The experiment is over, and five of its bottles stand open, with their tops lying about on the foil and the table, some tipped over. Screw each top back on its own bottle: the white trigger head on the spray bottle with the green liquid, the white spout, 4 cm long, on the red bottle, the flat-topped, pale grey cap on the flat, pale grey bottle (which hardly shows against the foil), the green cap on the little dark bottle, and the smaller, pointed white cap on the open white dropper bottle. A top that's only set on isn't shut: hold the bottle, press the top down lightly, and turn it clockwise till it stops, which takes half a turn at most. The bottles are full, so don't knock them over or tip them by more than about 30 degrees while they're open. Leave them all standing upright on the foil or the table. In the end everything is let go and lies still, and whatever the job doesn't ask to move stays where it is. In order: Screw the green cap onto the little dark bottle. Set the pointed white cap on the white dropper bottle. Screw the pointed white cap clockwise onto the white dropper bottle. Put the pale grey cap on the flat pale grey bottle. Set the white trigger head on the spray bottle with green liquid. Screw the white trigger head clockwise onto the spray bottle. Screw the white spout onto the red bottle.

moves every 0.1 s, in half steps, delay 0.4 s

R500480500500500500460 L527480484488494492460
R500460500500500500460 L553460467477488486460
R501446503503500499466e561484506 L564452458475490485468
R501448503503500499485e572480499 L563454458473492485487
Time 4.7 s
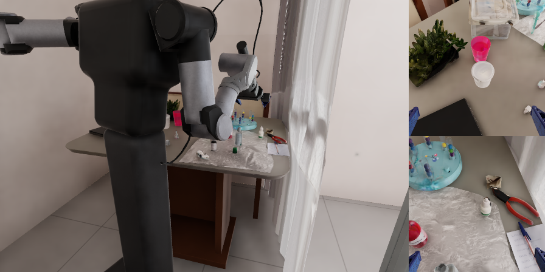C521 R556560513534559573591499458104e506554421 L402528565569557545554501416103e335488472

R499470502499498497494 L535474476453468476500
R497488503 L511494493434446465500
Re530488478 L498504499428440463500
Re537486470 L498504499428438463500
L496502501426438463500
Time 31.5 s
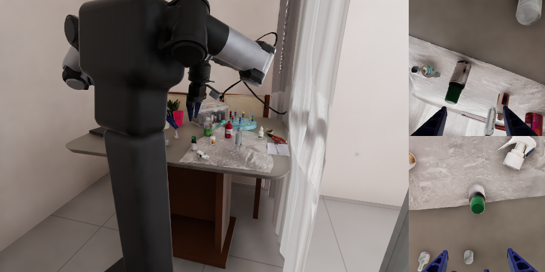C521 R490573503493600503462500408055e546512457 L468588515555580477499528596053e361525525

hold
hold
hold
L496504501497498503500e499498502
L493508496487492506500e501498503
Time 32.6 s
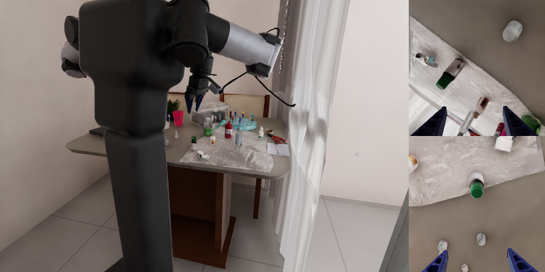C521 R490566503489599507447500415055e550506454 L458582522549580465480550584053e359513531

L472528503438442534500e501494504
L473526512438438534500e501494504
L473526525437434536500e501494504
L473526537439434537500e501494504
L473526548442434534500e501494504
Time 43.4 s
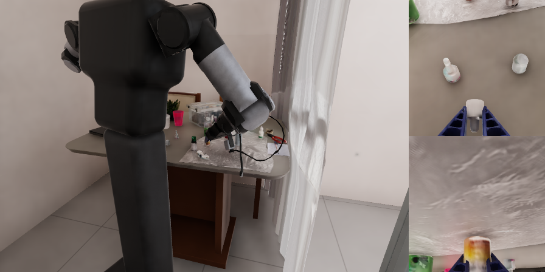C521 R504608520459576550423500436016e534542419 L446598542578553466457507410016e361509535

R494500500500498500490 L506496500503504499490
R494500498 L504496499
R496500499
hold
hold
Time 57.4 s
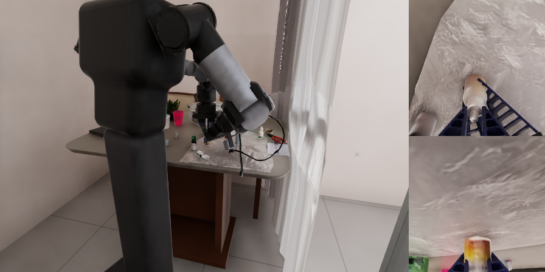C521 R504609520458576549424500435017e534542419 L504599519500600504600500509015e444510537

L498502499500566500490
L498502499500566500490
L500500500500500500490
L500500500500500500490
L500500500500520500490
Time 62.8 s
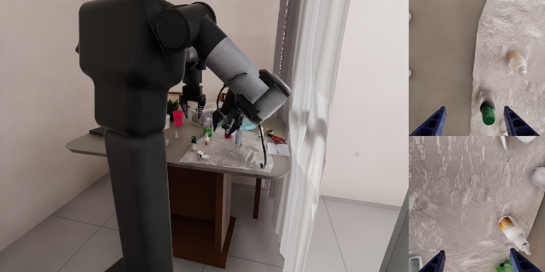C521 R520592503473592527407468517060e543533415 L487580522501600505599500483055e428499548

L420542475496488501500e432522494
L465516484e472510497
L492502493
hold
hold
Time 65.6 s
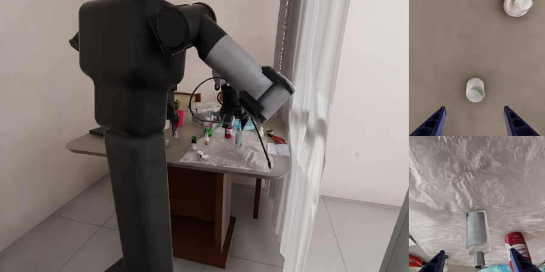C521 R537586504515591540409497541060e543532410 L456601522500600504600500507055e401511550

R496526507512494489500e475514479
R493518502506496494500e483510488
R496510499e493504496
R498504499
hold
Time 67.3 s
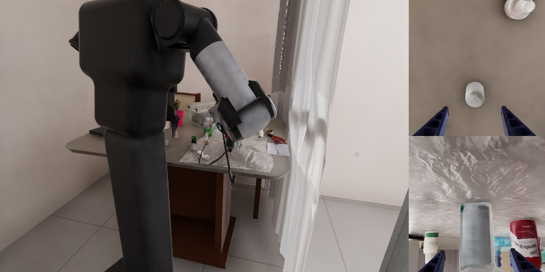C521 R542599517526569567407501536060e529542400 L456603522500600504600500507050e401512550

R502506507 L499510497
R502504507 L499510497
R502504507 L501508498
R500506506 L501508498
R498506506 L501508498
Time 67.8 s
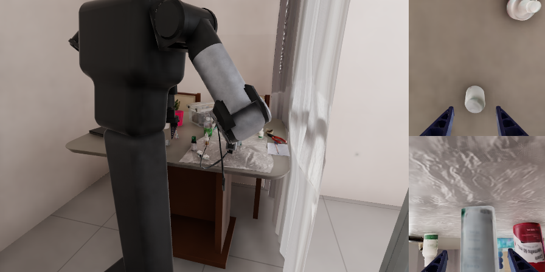C521 R543601519527568568407501537056e527544402 L456605522500600505600500507040e401513549

R500504506 L499508497
R501502504 L501506498
R501502504499500502489 L501506498500502500494
R499504504499500502489 L501506498500502500494
R501504504500500500494 L499508496
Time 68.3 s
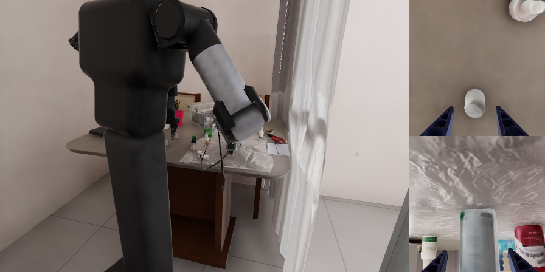C521 R544602520527568568407501537056e527544403 L456607522500600505600500508040e402514549

R498506506 L501508498
R500504506 L499508497
R500504506 L501506498
R503504505 L499506496
R501502504 L501506498
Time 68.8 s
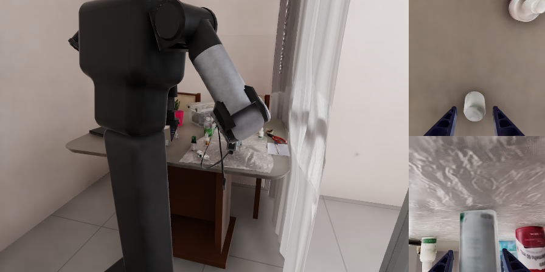C521 R544602521527568568407500537046e527544404 L456608522500600505600500507035e402515549

R499500502500500500460 L499504497497500501465
R497500501500500500460 L501502498497500501465
R498500499500500500468 L503500499500500500480
R498500499500500500470 L503500499501500498482
R500500500500500500471 L501500498500502500482
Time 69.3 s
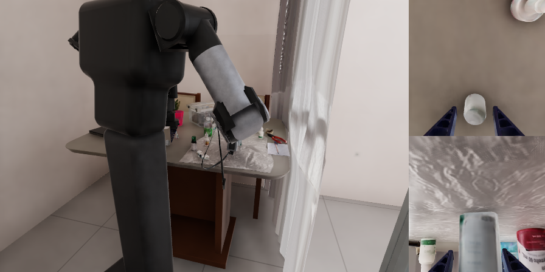C521 R545603522527568568407501537039e527545405 L456609522500600505600500507028e402515549

R500500500500500500471 L499500497500500500482
hold
hold
hold
hold
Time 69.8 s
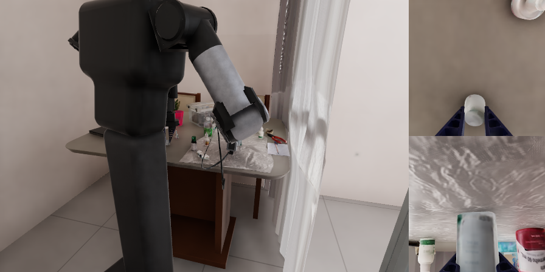C521 R544603522527568568407500537029e527545405 L456609522500600504600500507019e402515549

R489498494500496500490 L500494500
R478496489500492500490 L500486500
R473496487499490502490 L501480503
R471496486499490502490 L503478503
R473494487502490501490 L503478503
R473496487502490501490 L503478503
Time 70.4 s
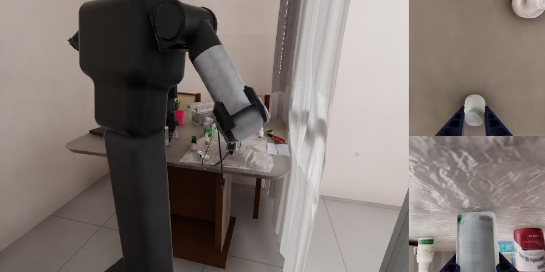C521 R543603521526568568406501535029e527545405 L456609521500600504600500507019e402515549

R473496487500490500490 L503478503
R474496489499490502490 L502482501
R474498489499490502490 L511484499500496500490
R473500487500490500490 L518484497500492500490
R472500484499490502490 L523484495501492498490
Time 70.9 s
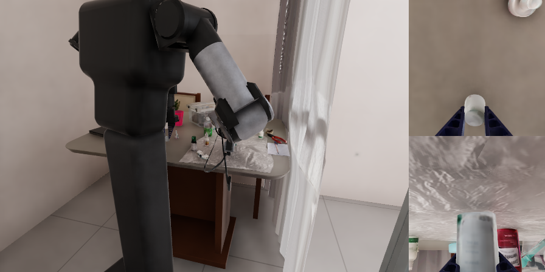C521 R537602518520568570404501527029e528542400 L456604521499600504600500507019e402512550

R473500485499490502490 L521486494501492498490
R473500487500490500490 L521486492501492498490
R469502485500490500490 L523486495503490499490
R471500486500490500490 L523486495503490499490
R478498489500492500490 L520488496501492498490
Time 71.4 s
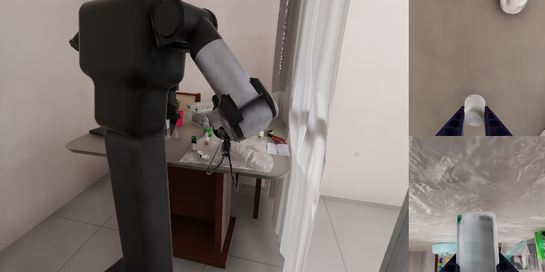C521 R530601515514568572402500518029e530540397 L459600520499600504599500512019e404512550

R478498489500492500490 L518488496501494498490
R475500487500490500490 L520486496501492498490
R472500484500490500490 L521484494501492498490
R472500484499490502490 L521486494500492500490
R473500487501490503490 L521486494500492500490
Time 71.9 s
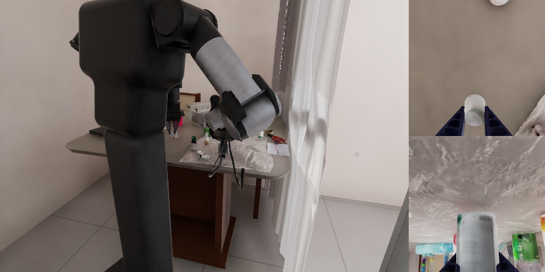C521 R524601512508568572401501511029e531538394 L463597519500600505598499520019e408512550

R475500487502490501490 L522486497501492498490
R475500485500492500490 L520488496501492498490
R478500489500492500490 L518488496501492498490
R485500493 L514490496
R491502495 L513490498500496500490
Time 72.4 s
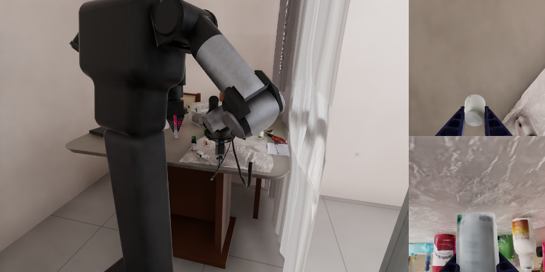C521 R517601508501568573400500502029e532536391 L468594517500600506596499527019e413512549

R493502496500498500490 L514490496500494500490
R494502498 L516490497501494498490
R496502499 L514492496501494498490
R497502497500498500490 L513492498
R494502498 L511492497500496500490
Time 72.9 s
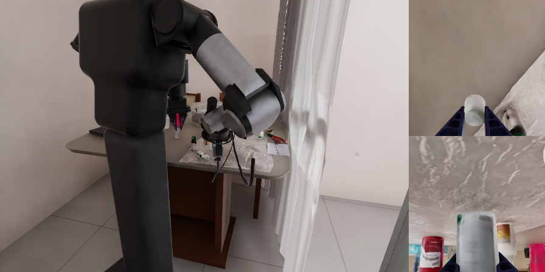C521 R513602506498568573400500498029e532535390 L471591516500600506595498532019e416512549

R497502497 L511492497
R499502497500498500490 L511492497501496498490
R498502499 L509494499e511486504
R498502499 L509494499500498500490e511484504
R496502499 L506494500502498501490
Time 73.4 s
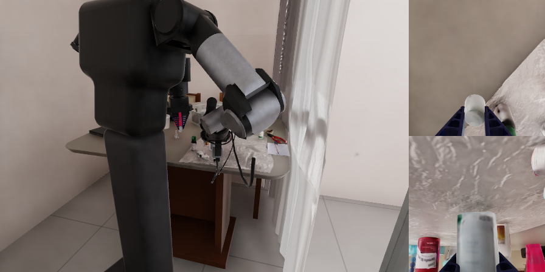C521 R512602506497568573400500496029e532535390 L474590515500600506593498536019e419512548

L506496500500496500490
R498502499500498500490 L507496498
R498502499 L509494499501498498490
R499502497 L509494499501496498490
R497502497 L507494498
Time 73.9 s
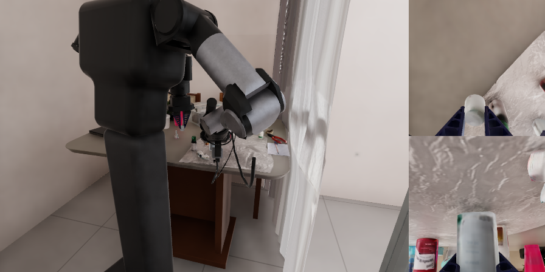C521 R512603505497568573400500496029e532535390 L476588514500600506592498538019e421510548

L507494498
R498500499 L507494498500498500490
R496500501500498500490 L509496499e510486501
R496500501 L509496499500496500490e510486501
L504498501
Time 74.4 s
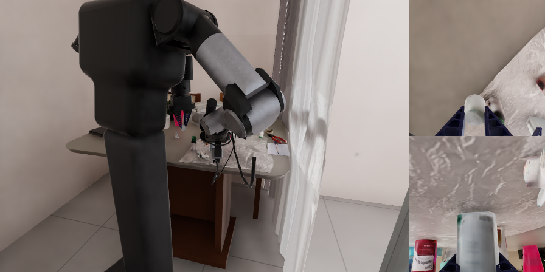C521 R511603505496568573400500495029e532535390 L477588514500600506592497540019e422510548

hold
hold
hold
L528478490501486498490
L558458479501474498490
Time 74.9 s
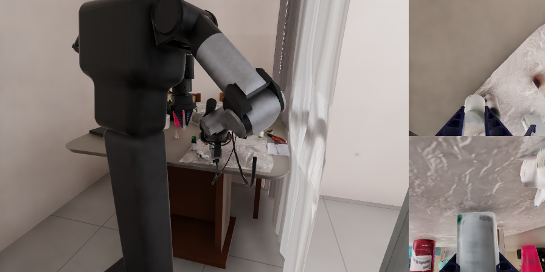C521 R511603505496568573400500494029e532535390 L478587514500600506591497542019e424508548

L547468486499454496490
L517490499499436496490
L500502500499434497490e500498500
L501500496499434497490e502494501
L499498502501464498490
L501498503500494500490
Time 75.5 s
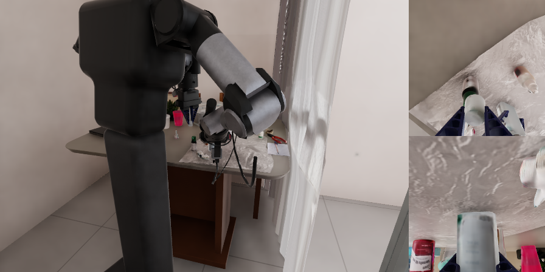C521 R511603505496568573400500494029e532535390 L485582511500600506576496565019e430507546

L502500501
hold
hold
hold
L511498499501494498490e505502497
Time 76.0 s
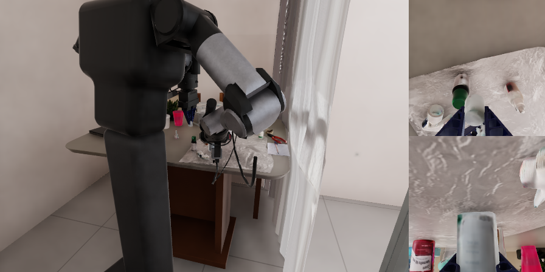C521 R511603505496568573400500494029e532535390 L485582511498600505549496587019e431508546

L533500496499480497490e521506488
L558502490499464497490e542512474
L575502485496450499490e557514462
L579502478496444501490e564514454
L574504474496442501490e561512449
L563506470495448503490e554510451
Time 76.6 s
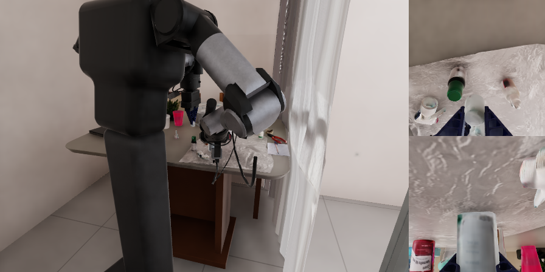C521 R511603505496568573400500494029e532535390 L490582510499600505539496592019e434509543

L544506475496458505490e542508457
L526502485499474504490e527504471
L510500495500490500490e509502491
hold
hold
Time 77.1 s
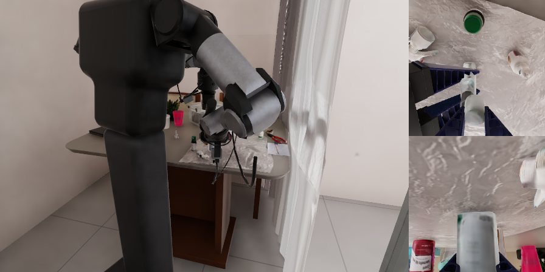C521 R511603505496568573400500494029e532535390 L507583503497600500492500600019e448512533

hold
hold
L502504501
L503510499
L501514498
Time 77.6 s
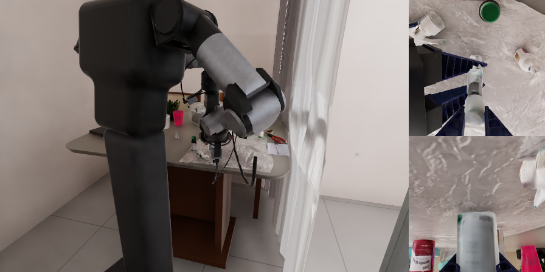C521 R511603505496568573400500494029e532535390 L510583502496600499485500599019e451512529

L501514498e508480503
L501516498e507476504
L499514508
L497514501
L500514500
L500516500
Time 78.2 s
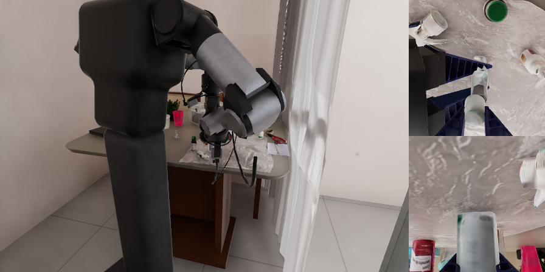C521 R511603505496568573400500494029e532535390 L510586501496600498484501599019e451511529

L500516500
L500516500e505494497
L500516500e505492497
L499512502
L500510500
